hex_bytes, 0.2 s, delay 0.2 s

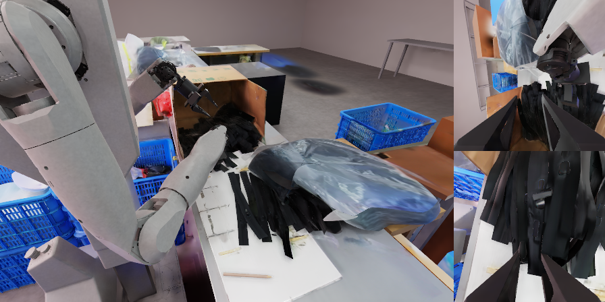R -76 609 825, -22 91 36, 86 1 52, 30. L -58 345 824, 73 69 -1, -67 70 -24, 43. Camera 628, 0 54 84, 100 0 0

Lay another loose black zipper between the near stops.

7657EF7557FE7E280FFFF800800800800800800856
